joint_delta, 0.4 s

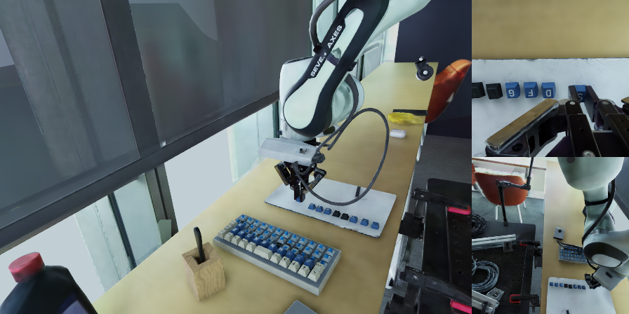R joints 6 45 -10 -108 14 152 78, 616 -47 33, 0 0 -100, 100 -3 0, 14. Camera 352 557 450, 56 -72 -41, -81 -57 -9

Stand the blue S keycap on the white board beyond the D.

R497503504504500502496486
